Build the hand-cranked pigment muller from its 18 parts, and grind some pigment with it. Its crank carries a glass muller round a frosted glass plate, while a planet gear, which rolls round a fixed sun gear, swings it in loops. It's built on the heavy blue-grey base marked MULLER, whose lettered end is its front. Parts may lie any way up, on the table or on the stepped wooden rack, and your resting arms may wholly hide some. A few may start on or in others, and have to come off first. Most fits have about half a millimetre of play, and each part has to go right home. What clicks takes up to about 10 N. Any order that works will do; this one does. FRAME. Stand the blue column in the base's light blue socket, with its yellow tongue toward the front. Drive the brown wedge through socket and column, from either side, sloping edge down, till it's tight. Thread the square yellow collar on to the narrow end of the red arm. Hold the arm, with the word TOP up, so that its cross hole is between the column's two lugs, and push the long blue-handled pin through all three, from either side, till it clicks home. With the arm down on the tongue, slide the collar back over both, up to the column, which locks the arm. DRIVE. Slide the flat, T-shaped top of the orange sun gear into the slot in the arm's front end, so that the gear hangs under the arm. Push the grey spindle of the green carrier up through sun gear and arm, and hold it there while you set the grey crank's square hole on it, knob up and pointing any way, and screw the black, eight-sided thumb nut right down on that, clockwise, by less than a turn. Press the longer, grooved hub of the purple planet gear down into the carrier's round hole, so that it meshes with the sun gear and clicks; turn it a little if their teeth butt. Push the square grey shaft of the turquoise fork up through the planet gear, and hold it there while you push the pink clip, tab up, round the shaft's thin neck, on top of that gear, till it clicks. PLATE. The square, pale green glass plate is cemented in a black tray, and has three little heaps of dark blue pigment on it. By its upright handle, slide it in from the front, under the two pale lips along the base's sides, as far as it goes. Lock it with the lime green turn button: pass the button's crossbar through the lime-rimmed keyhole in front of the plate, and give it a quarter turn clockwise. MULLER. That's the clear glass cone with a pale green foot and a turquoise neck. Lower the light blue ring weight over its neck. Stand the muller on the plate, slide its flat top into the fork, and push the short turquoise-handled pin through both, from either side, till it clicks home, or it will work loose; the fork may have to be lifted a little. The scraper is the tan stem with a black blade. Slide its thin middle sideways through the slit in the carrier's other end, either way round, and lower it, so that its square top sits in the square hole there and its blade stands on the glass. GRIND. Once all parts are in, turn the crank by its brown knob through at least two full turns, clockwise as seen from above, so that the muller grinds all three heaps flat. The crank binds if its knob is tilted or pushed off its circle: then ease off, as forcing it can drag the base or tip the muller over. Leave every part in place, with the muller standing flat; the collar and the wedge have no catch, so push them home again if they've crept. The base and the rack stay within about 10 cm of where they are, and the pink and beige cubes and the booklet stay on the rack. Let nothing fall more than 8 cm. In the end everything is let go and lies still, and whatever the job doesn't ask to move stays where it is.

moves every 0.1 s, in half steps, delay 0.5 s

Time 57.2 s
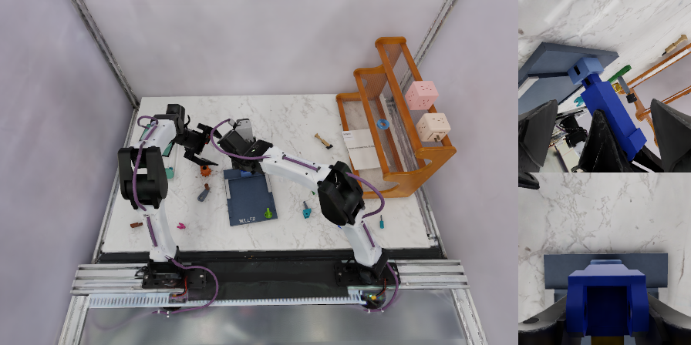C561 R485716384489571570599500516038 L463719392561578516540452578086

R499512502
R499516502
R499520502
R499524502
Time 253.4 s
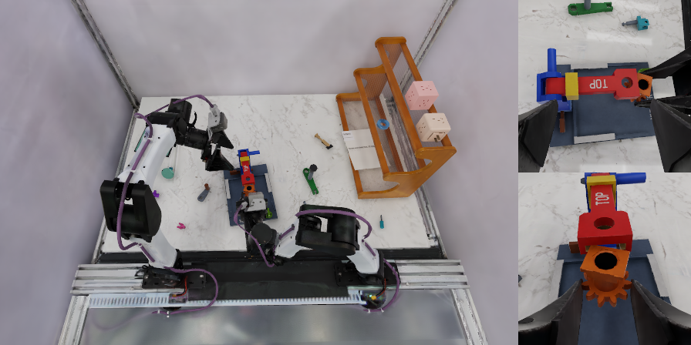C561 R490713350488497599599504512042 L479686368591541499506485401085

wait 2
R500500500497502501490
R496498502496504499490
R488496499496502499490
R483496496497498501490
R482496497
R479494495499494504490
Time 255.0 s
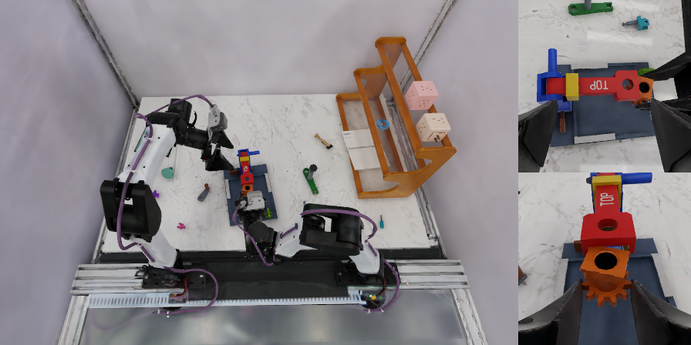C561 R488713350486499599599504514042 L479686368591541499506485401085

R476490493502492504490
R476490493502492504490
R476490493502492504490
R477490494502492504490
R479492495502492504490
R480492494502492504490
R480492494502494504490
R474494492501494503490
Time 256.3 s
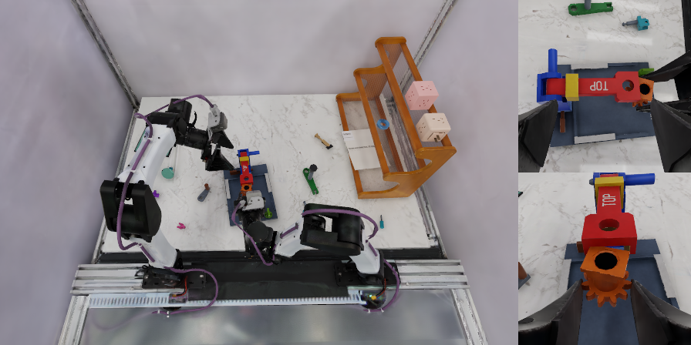C561 R488713350487499599599504513042 L479686368591541499506485401085

R474494492503462502490
R474494492503458502490
R474494492502456504490
R474494492501458506490
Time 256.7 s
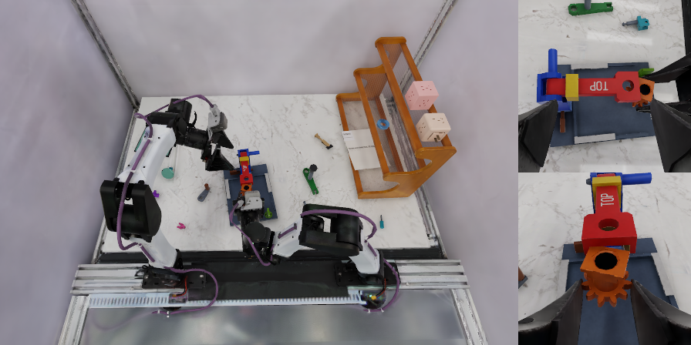C561 R487713350489499599599503511042 L479686368591541499506485401085

R474494492501458506490
R475494490501458506490
R477494491501458503490
R477494491501458503490
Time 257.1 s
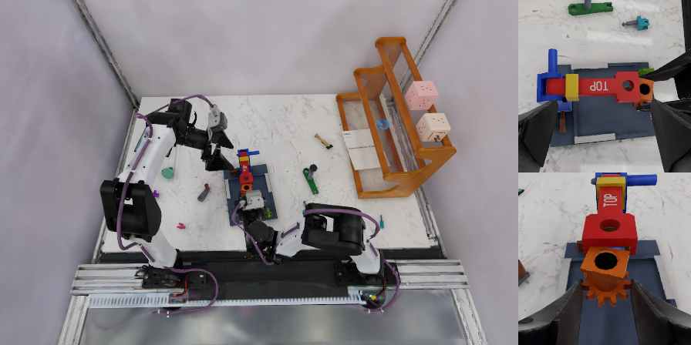C561 R488713350482499598598502518042 L479686368591541499506485401085

R480494494499464502490
R482494497499468502490
R486496500498476503490
R491496503498482503490
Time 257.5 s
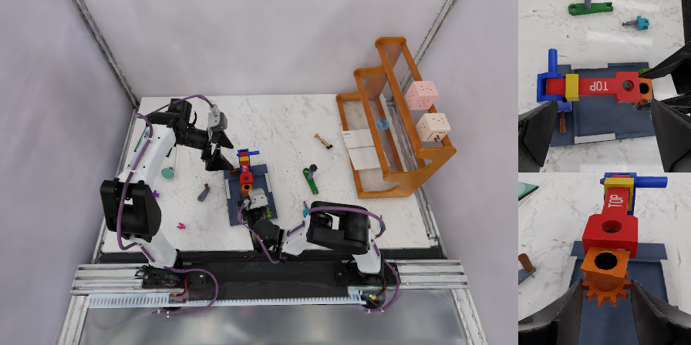C561 R488713351472499596596502528042 L479686368591541499506485401085

R492498502499486504490
R495498504499488504490
R500500507499490504490
R502500511498492503490
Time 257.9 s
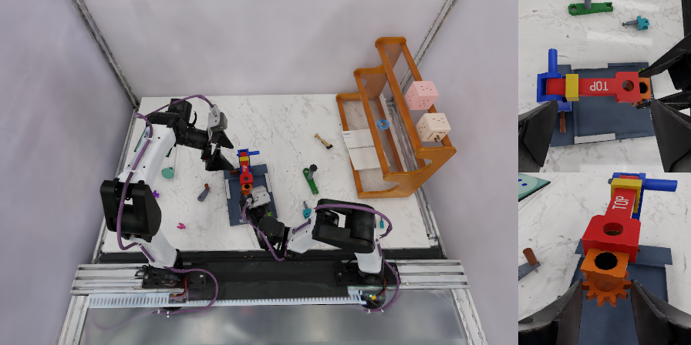C561 R488713352466500594594501534042 L479686368591541499506485401085

R502500508498492503490
R501500503498492503490
R502500501498494503490
R502500501499494504490
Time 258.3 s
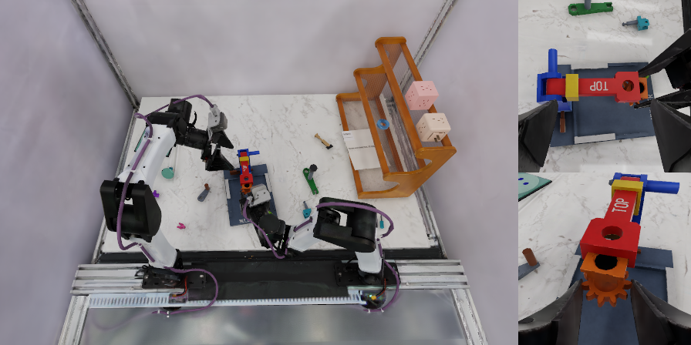C561 R488713352465500594594501535042 L479686368591541499506485401085

R503500502498494503490
R503500502498494503490
R503500502498494503490
R501500506
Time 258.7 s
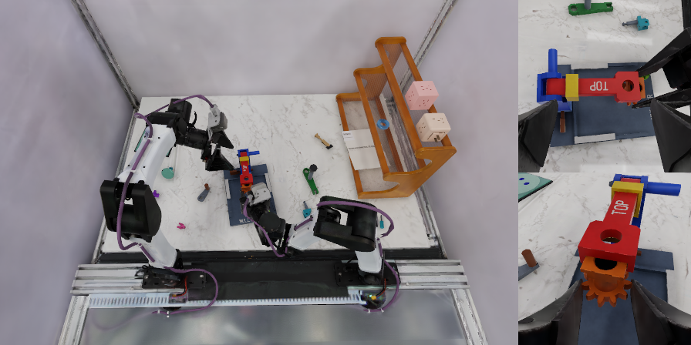C561 R488713353464500593593501536042 L479686368591541499506485401085

R501500513501496503490
R500500517
R498500520
R496500527
R497498529502498501490
R496498527
R500500500500500500490
hold
R503500499
R506500502
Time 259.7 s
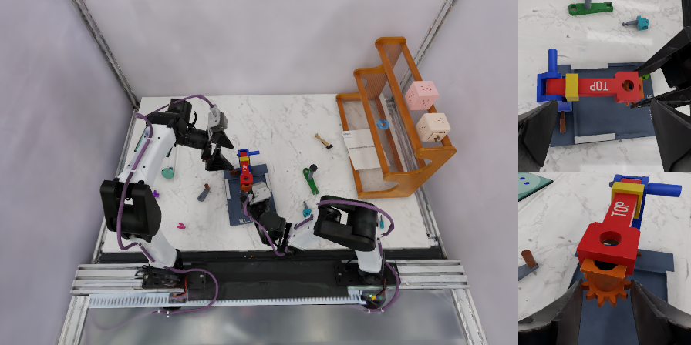C561 R488713354463501593593500537042 L479686368591541499506485401085

R507500500
R509500501
R510500500
R517502504498504499490
R526502508494506498490
R530502513494508498490
R533502516494510498490
R525502513497508501490
R518500510499504502490
R512498508499502504490
R505496506499500504490
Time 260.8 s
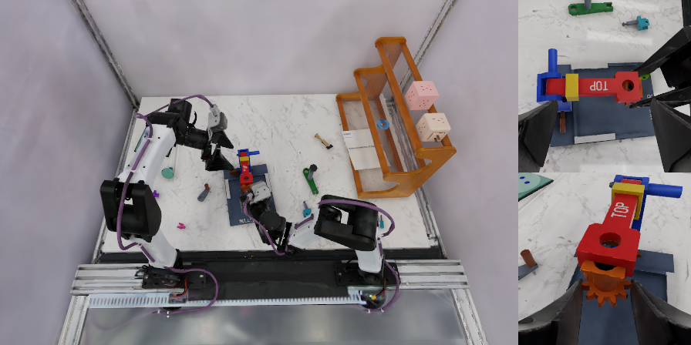C561 R488713354463502593593500537042 L479686368591541499506485401085

R504496505
R505496506
R504496508
R511498512
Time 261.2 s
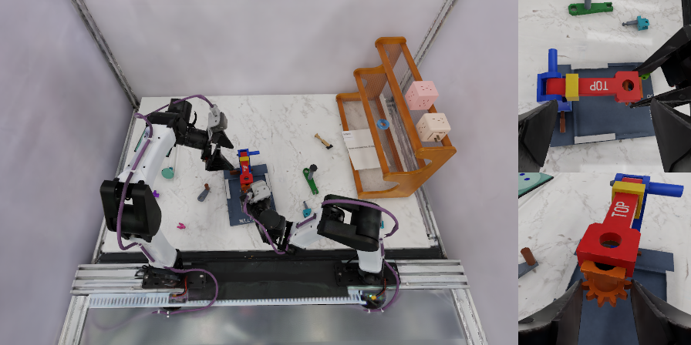C561 R488713354462503593593500538042 L479686368591541499506485401085

R517498514499504502490
R519500515499506502490
R519498515499506502490
R519500515499506502490
R519500515499506502490
R519498515499506502490
R519498515499506502490
R519500515499506502490
R518500513499506502490
R519500508499508502490
R518500505500508500490
R517500504500508500490
R517500504500508500490
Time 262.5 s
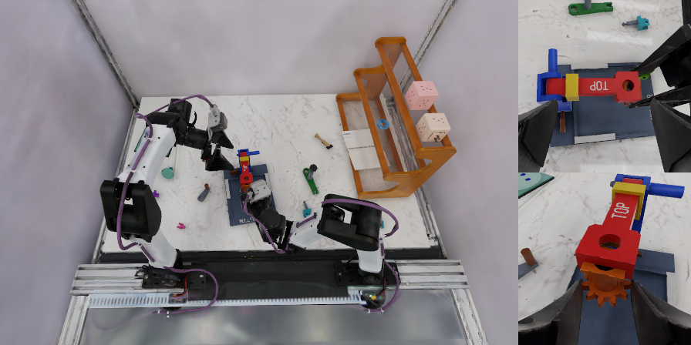C561 R488713355461503592592500539042 L479686368591541499506485401085

R515500503500506500490
R514500505500506500490
R512500504500506500490
R508500503
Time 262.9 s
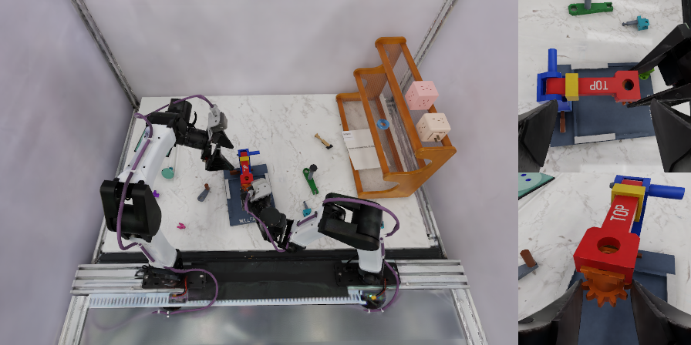C561 R488713356461503592592501539042 L479686368591541499506485401085

R508500503
R508500503
R508500503
R508500503
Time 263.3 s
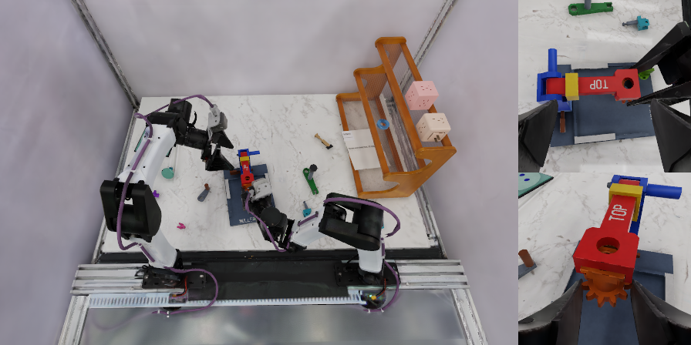C561 R489713356462503592592501538042 L479686368591541499506485401085

R508500503
R508500503
R508500503
R508500503
R508500503
R506500502
R506500502
R506500502
R514502505
R519504508498504499490
R524502512497506498490
R524502514497508498490
R515502513498504499490
R508500513500502500490
R500498510499498502490
R495496507499496502490
R494496505
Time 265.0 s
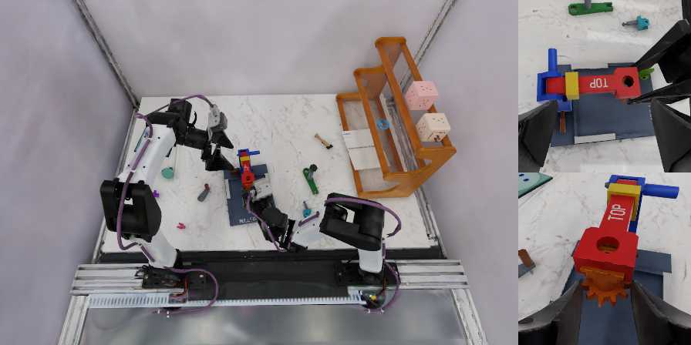C561 R489713355462504592592501538042 L479686368591541499506485401085

R493496507
R494496508
R500498510
R505498513500500500490
R509500516500502500490
R509500516
R509500516
R509500516
R507500515
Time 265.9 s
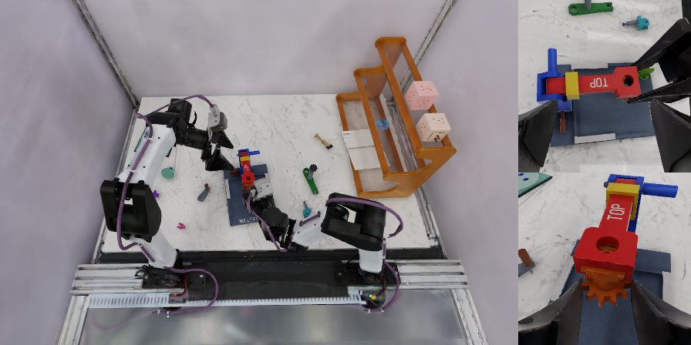C561 R490713356461504592592502539042 L479686368591541499506485401085

R507500515
R507500515
R507500515
R507500515
R507500515
R507500515
R514502512
R520504509500504500490
R524504514500506500490
R526502518501510498490
R519500515500508500490
R511498515502506501490
R505496511501502503490
R500496510501500503490
R497494508501498503490
R497494508
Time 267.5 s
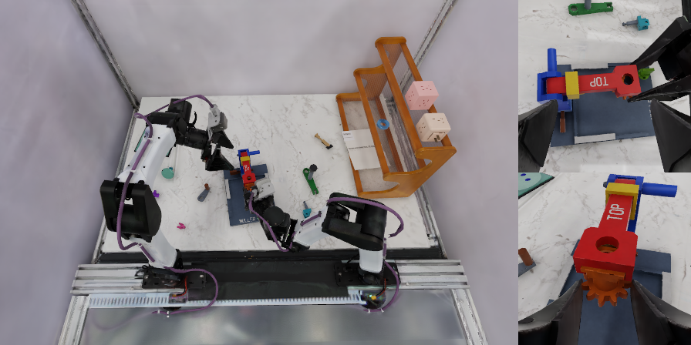C561 R490713356460503592592502540042 L479686368591541499506485401085

R499494509
R504496512501502503490
R509498516502504501490
R514498519502506501490
R515498517502506501490
R512498518502506501490
R512498518502506501490
R512498518502506501490
R514498519502506501490
R512498518502506501490
R512498518502506501490
R512498518502506501490
R512498518502506501490
R512498518502506501490
R512498518502506501490
R519500515500508500490
R525504513501508498490
R529504518501512498490
R535502524501516498490
R526500523500512500490
R518496520502508501490
R510494517502504501490
R504494515501502503490
R501492513501500503490
R503492514
R503492514
R507494517502504501490
R512494521502506501490
R518496523502508501490
R520496524502510501490
R520496524502510501490
R520496524502510501490
R520496524502510501490
R520496524502510501490
R520496524502510501490
R520496524502510501490
R520496524502510501490
R520496524502510501490
R520496524502510501490
R520496524502510501490
R520498524502510501490
R517498524502508501490
R516498523502508501490
R514498522502508501490
R513498524502508501490
R511498522502506501490
R510498521502506501490
R510500521
R510500521
R510500521
R510500521
R510500521
R510500521
R510500521
R510500521
R510500521
R508500520
R507500522
R507500522
R505500521
R505500521
R504502519503504499490
R504502519
R502502521
R501502520
R501502520
R501502520
R501502520
R501502520
R501502520
R501502520
R501502520
R501502520
R501502520
R496506517503500499490
R489508512503496499490
R486512510502494497490
R479514505502490497490
R481514506502490497490
R477516501501488496490
R472518498499486494490
R472520498499484494490
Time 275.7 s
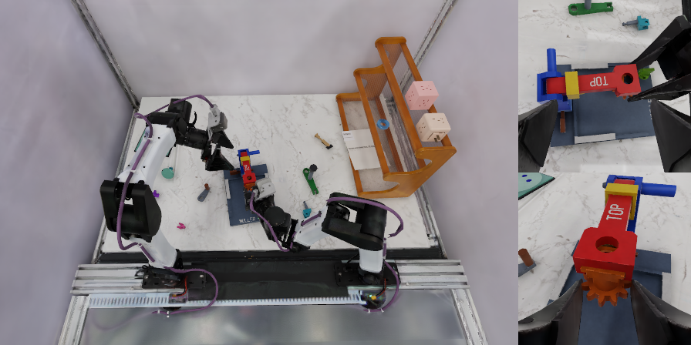C561 R490713356460503592592502540042 L479686368591541499506485401085

R467522494500482493490
R462524491498480492490
R462524491498478492490
R462524491498478492490
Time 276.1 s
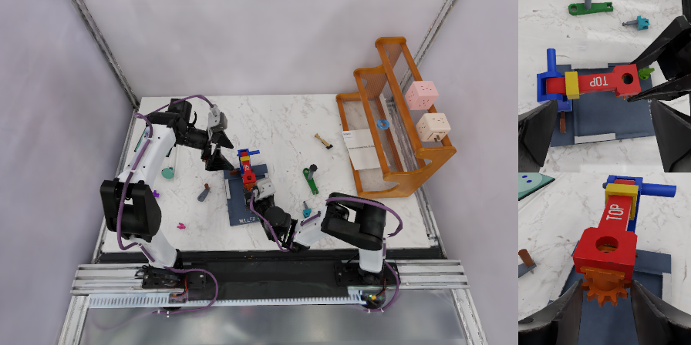C561 R490713356460503592592503540042 L479686368591541499506485401085

R462524491498480492490
R462524491498480492490
R462524491498480492490
R464522489498480492490
R465518488500480493490
R470518484499480494490
R473516483497482493490
R474516482497482493490
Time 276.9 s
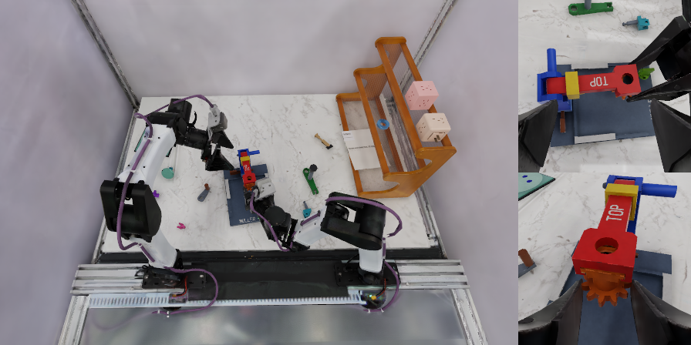C561 R490713356460503591592502540042 L479686368591541499506485401085

R475516483497484493490
R477516484497484493490
R479516485497486493490
R482512487498488496490
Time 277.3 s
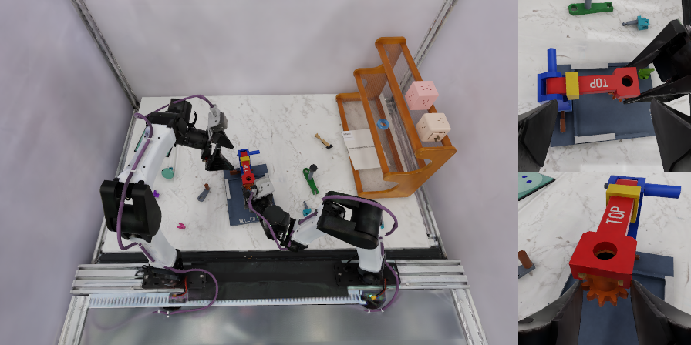C561 R489713357459502591591502541042 L479686368591541499506485401085

R484506491499490497490
R487502494498492499490
R490498498500494500490
R492494502501496503490
R495490504501498503490
R495490504
R495490504
R495490504
R495492504
R495490504
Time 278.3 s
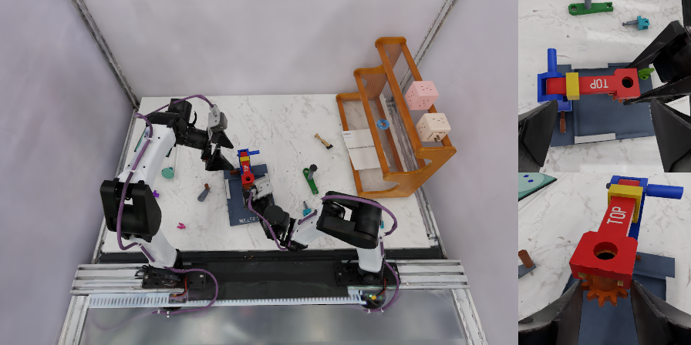C561 R489713357459502591591501541042 L479686368591541499506485401085

R495490504
R495490504
R495490504
R498488506502500504490
R502484508501502506490
R503480509503504507490
R506478512504506508490
R509474516504508508490
R512472518505510511490
R512472518505510511490
R510472517505510511490
R510472517505510511490
R510472517505510511490
R510472517505510511490
R510472517505508511490
R510472517505508511490
R511472515505510511490
R511478512503508509490
R512482508503506507490
R511488505501504506490
R512492501501504503490
R512496496502502501490
R512498496
R512498496500502500515
R512498496500502500515
R512498496500502500514
R514496497
R514494497
R514494497
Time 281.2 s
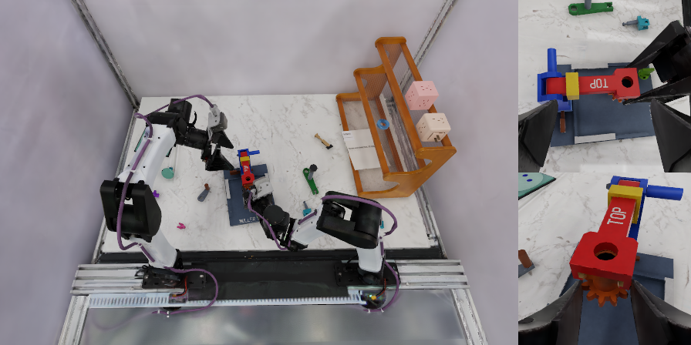C561 R489714357459502591591500541048 L479686368591541499506485401085

R511492498
R507486500501502506500
R504482501503502507500
R503482499503502507500
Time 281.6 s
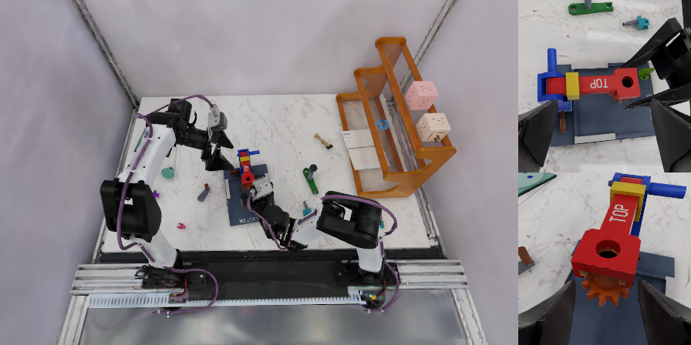C561 R489714357458503591591499542056 L479686368591541499506485401085

R502484501503502507500
R502488501
R500496500
hold
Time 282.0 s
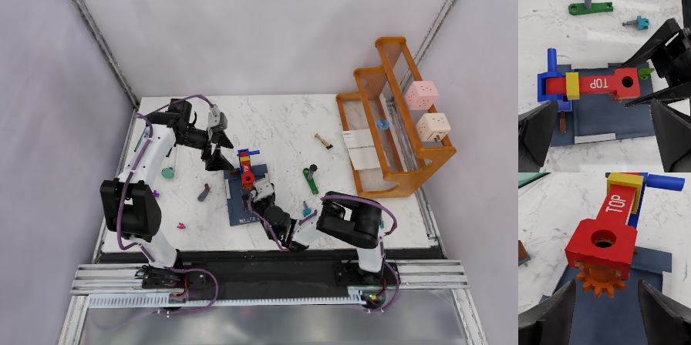C561 R490716356458504591591498542056 L479686368591541499506485401085

hold
hold
hold
R506502485
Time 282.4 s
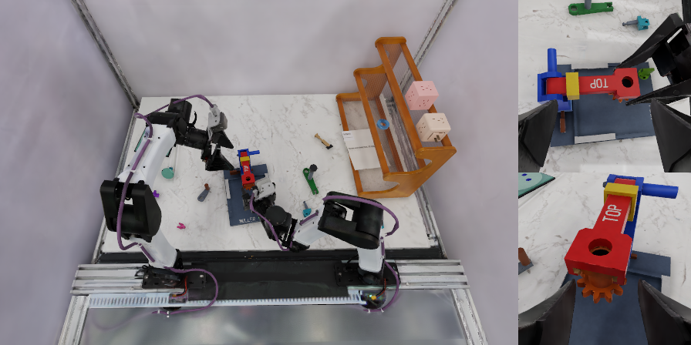C561 R490713357459501591591500541056 L479686368591541499506485401085

R512502469
R530498457493506503500
R538490449490510508500
R548482458481520514500
R558486472473528515500
R565498484465536515500
R571512486460538511500
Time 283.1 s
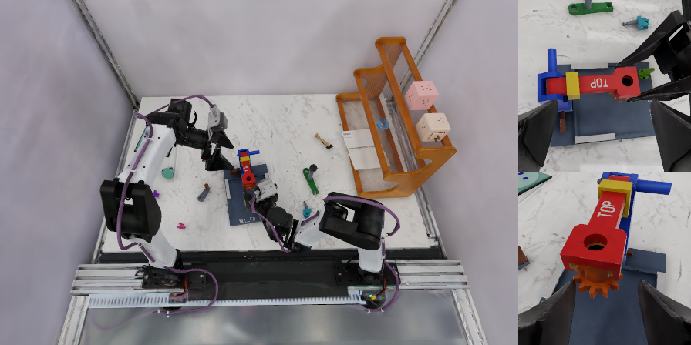C561 R493714354460502592592499540056 L479686368591541499506485401085

R567524488457540509492
R561526489459540510492
R557522496459540513494
R563526500460542511500
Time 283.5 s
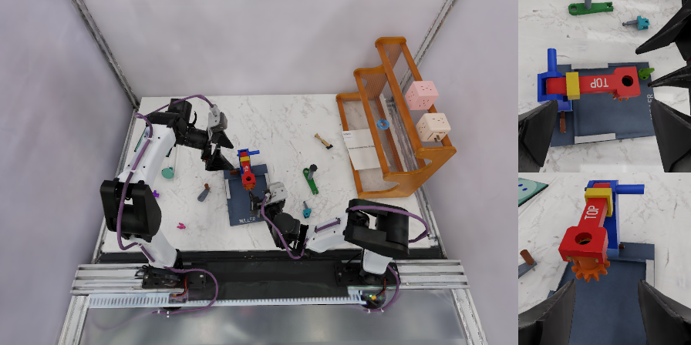C561 R500705349469505595594514530056 L479686368591541499506485401085

R567528505460542511500
R569524509461544514500
R569522509460544516500
R563520507460542519500
